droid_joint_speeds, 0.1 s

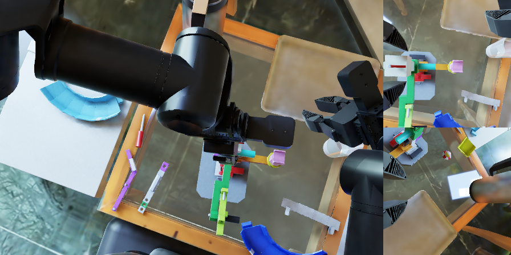R joints -7 -9 8 -99 46 44 79, 438 -163 245, 23 47 -85, 83 -56 -9, 30. L joints -70 22 -101 -103 72 63 11, 321 -25 239, 5 -24 -97, -99 -16 -1, 45. Camera 172 16 1086, 18 6 -98, 31 -95 0

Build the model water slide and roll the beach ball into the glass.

[0.00, 0.00, 0.00, 0.00, 0.00, 0.00, 0.00, 0.68, -0.02, 0.03, 0.02, -0.04, 0.02, 0.01, 0.02, 0.51]
